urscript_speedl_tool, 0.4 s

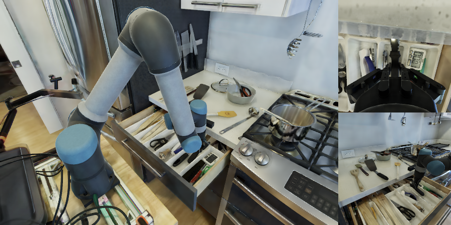R 133 731 692, 6 100 7, 77 0 -64, 24. Camera 632, -2 58 82, 100 3 0

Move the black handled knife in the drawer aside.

speedl(in_tool([-0.002, 0.000, -0.001, -0.01, 0.00, 0.00]), a=5)
rq_move(144)
